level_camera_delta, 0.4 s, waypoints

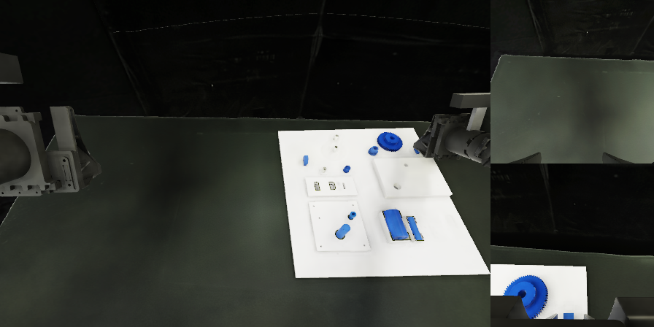R 450 508 390, -5 57 82, 100 2 5, 31. L -264 305 194, 0 67 75, 100 -1 1, 73. Camera 539, -1 83 56, 100 2 0

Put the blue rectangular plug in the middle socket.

R500500501500500500469 L500500500
